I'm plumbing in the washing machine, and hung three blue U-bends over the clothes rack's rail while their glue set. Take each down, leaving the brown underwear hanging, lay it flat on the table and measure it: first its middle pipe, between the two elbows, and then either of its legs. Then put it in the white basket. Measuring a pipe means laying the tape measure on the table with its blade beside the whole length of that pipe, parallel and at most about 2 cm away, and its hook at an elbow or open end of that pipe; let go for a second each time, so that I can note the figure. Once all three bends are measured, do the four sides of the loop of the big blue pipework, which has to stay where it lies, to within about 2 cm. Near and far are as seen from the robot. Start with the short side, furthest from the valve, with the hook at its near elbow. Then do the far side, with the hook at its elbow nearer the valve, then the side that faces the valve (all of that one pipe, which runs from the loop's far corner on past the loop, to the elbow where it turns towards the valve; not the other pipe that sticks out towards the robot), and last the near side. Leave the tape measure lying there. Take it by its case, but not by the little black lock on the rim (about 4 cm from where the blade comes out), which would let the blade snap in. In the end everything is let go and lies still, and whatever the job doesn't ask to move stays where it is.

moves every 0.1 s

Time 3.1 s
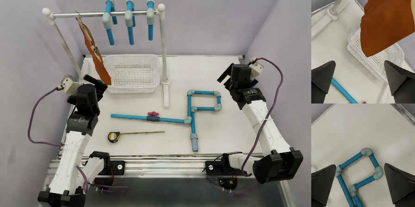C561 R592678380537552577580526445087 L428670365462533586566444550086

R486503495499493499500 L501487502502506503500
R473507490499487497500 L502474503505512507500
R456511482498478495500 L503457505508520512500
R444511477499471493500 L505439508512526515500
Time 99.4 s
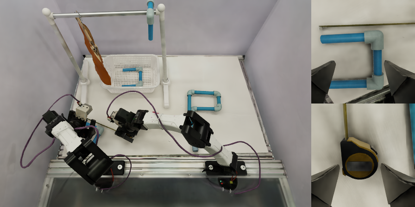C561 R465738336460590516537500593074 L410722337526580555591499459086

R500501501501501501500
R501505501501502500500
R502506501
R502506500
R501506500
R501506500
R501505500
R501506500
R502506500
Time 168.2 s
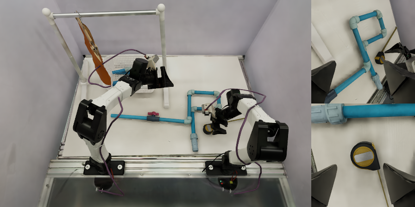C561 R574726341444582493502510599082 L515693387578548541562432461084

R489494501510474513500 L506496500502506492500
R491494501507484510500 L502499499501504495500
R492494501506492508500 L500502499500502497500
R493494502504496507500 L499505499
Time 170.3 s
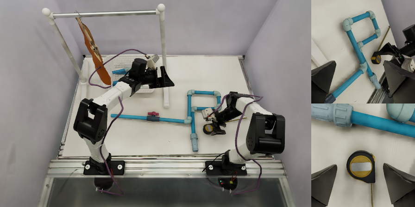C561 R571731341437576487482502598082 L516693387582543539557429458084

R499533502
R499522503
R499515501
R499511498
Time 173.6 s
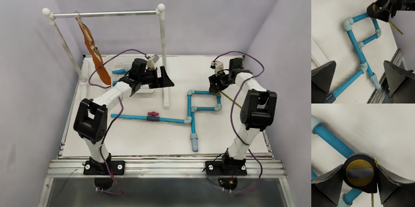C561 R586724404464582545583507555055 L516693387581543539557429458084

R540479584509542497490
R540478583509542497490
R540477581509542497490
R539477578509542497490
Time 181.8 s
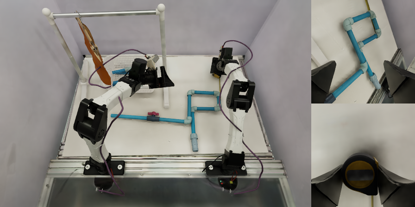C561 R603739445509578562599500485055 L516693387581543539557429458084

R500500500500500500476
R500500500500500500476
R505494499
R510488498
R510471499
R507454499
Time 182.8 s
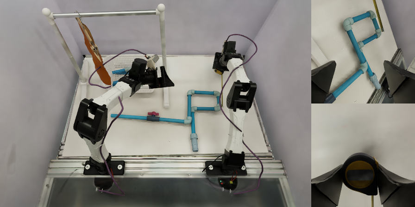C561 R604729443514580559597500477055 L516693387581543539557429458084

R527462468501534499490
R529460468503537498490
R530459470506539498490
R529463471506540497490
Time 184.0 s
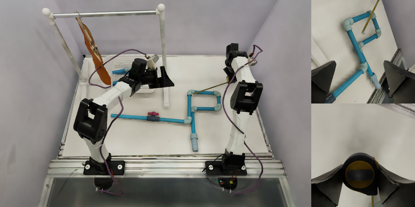C561 R620722419558579519531500405055 L516693387581543539557429458084

R531490461500540495490
R529502457496539496490
R524516460494531497490
R519522467495524496490
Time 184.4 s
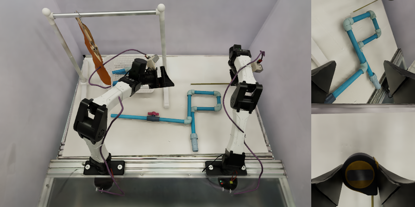C561 R626723413561579502501502400055 L516693387581543539557429458084

R514526474495515496490
R511528481496509496490
R510514489498505495490
R511502494500503495490
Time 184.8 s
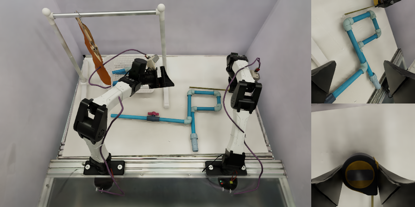C561 R626735407560579492490497401055 L516693387581543539557429458084

R511491497501502495490
R511489495499502495490
R511488492498502495490
R510487491498502495490
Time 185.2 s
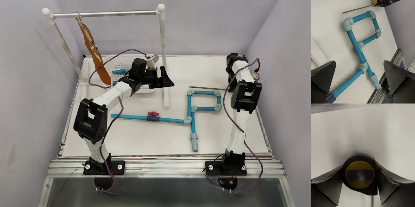C561 R627735408561579493489500401055 L516693387581543539557429458084

R510488493498501496490
R507489493498501497490
R504490494
R501491497
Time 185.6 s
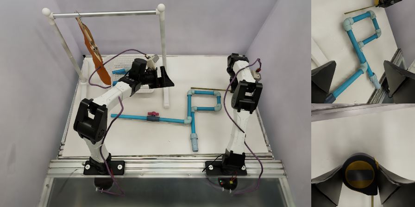C561 R629735406564577490488497401055 L516693387581543539557429458084

R499492500
R499492503
R499492504
R499493504
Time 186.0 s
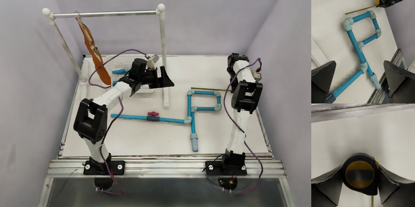C561 R629733406564576490488497401055 L516693387581543539557429458084

R499496503
R499499502
R499502501
R499503501
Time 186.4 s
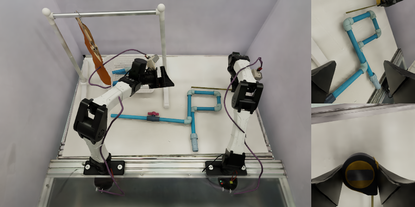C561 R629732406564576491488498401055 L516693387581543539557429458084

R499503501
R499503501
R499503501
R499502501
R499502501
R499502501
R499502501
R498507498
R498512495500501501490
R498517493
R498518493
R498514494
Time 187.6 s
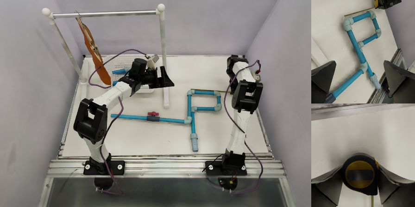C561 R629737404564576489488496401055 L516693387581543539557429458084

R498510494
R498505495
R499501497
hold
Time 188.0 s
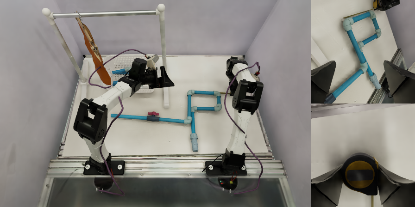C561 R629738404564576490488497401055 L516693387581543539557429458084

R499501497
R498502496
R498502496
R499501496
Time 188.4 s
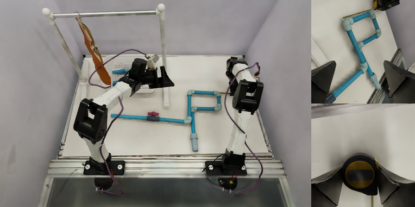C561 R629739404564576491488498401055 L516693387581543539557429458084

R499501498
R499501498
hold
hold
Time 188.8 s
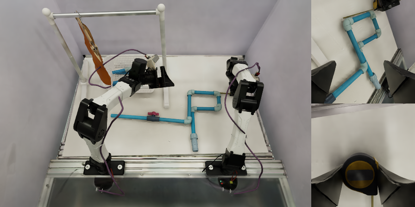C561 R629739403564576490488498401055 L516693387581543539557429458084

hold
hold
hold
R500500500500500500528
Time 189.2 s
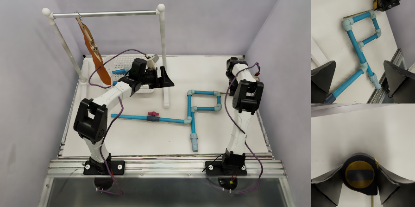C561 R629739403563577490487498401055 L516693387581543539557429458084

R500500500500500500528
R500500500500500500526
hold
R500503499
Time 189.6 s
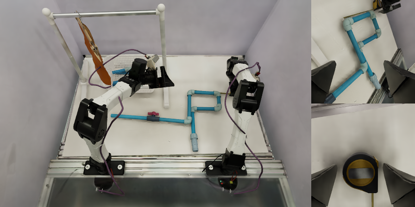C561 R629738403563577491487499401082 L516693387581543539557429458084

R500503499
R500503499
R500503499
R500503499
R500503499
R501503500
R501503500
R501503500
R500503500
R501503500
R501503500
R500502500
R500502500
R500502500
R500502500
R500502500
R500502500
R500502500
R500502500
R500502500
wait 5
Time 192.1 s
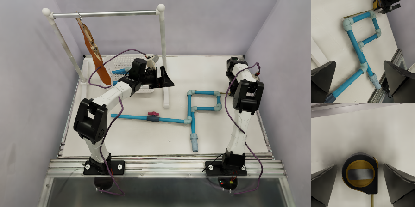C561 R629738403563577491487498401082 L516693387581543539557429458084

R500500501500500499460
R500500501500500499460
R500500501500500500460
R500499501500500500476
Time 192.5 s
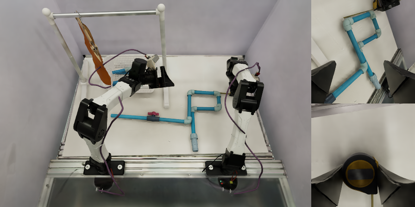C561 R629738403563577490487498401055 L516693387581543539557429458084

R500499501500500500476
R500499501500500500476
R501491505
R501483509
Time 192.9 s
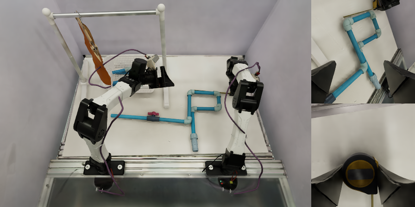C561 R629738405563577491487499401055 L516693387581543539557429458084

R501464508
R499447501
R490443496497495500490
R481447494496491500490
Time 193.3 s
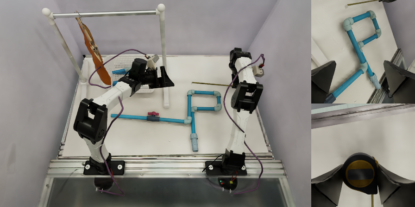C561 R630727410564577495487504401055 L516693387581543539557429458084

R461466495494481500490
R446474501494473500490
R431475510496465499490
R426469520501461500490
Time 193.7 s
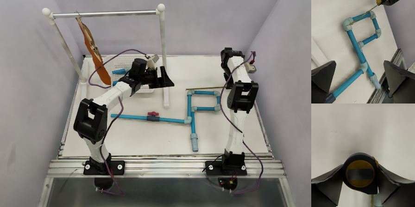C561 R618725409564577498506493400055 L516693387581543539557429458084

R428467526505460501490
R431470526506460501490
R431474525505460501490
R432476525505460501490
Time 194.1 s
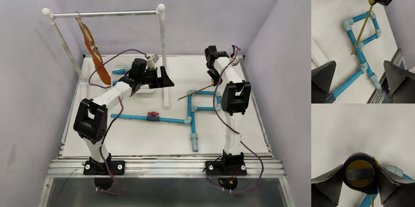C561 R594722416557578525547494412055 L516693387581543539557429458084

R430478527505460501490
R429478526505460502490
R426478526505459502490
R425480526505458502490
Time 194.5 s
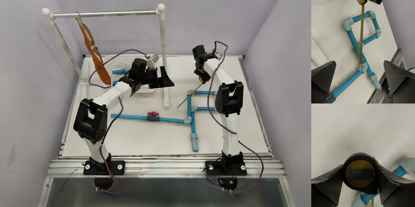C561 R574722422544580542575494434055 L516693387581543539557429458084

R425482529506458502490
R423485531506458503490
R429493530506462502490
R434499525504465502490
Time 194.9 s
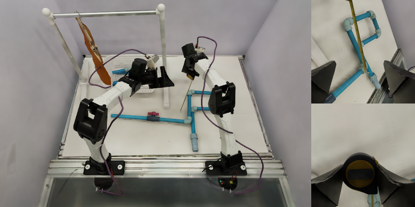C561 R554722429524580555593496464055 L516693387581543539557429458084

R452508518504473502490
R466514515504480502490
R479518510505487502490
R485524509505492502490
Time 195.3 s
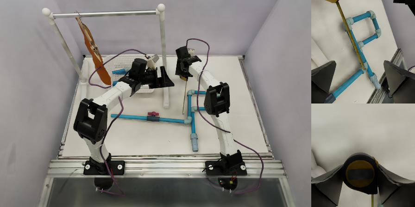C561 R546727431515580558598496480055 L516693387581543539557429458084

R489518508505494502490
R488503510506495503490
R488492512508496504490
R488489511507496503490
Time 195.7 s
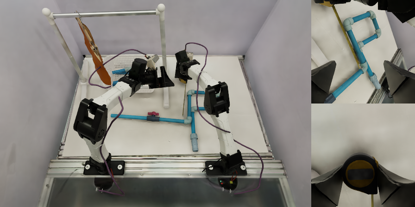C561 R545734431514581557598496482055 L516693387581543539557429458084

R490490508506496503490
R490490506505496502490
R491491505504497502490
R493489504503498502490
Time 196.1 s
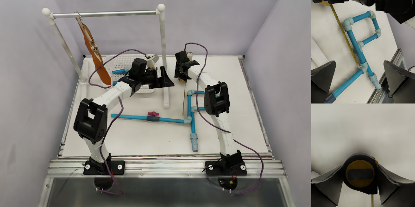C561 R544735433512579560599497484055 L516693387581543539557429458084

R497489503503499502490
R498490502
R499490502
R500490501
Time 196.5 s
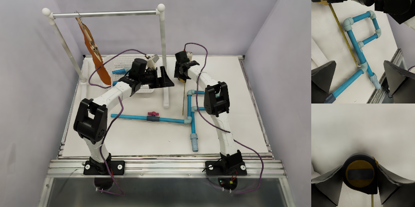C561 R544735433511579560599498485055 L516693387581543539557429458084

R500490501
R500490500
R500491500
R500494500
hold
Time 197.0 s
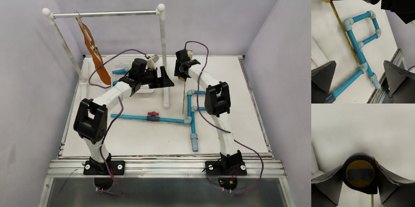C561 R544731434510578562599499485055 L516693387581543539557429458084

R501504499
R501505499
R501505499
R500505499
R500505499
R501505499
R501505499
R501505499
R503509495499499499490
R505513492
R506518491
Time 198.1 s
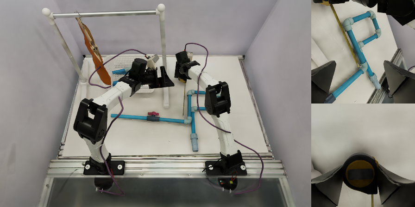C561 R545736431511580559599497485055 L516693387581543539557429458084

R504513495
R502498503505498502490
R503499502505498502490
R502498501504498501490
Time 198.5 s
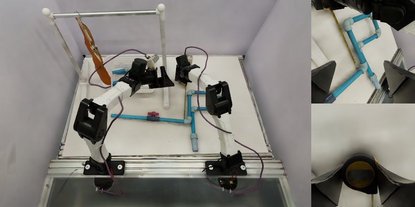C561 R545739430511579560599498486055 L516693387581543539557429458084

R502499501503498501490
R502499501
R502499501
R502499501
